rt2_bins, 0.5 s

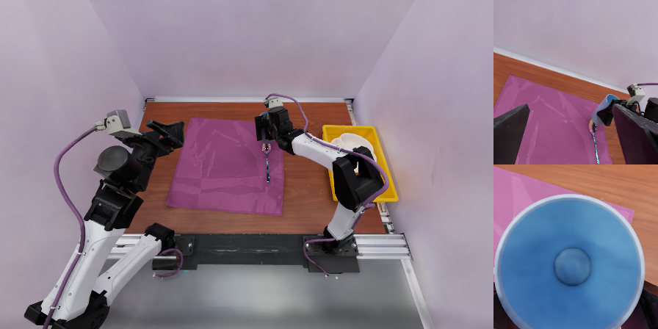R 458 -86 128, 81 19 -56, 22 -97 0, 79. L 265 233 381, 100 -9 1, -8 -87 49, 87. Camera -110 11 853, 48 -1 -88, 0 -100 0

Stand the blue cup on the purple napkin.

0 156 178 121 128 129 157 147 128 128 128 128 128 128 2
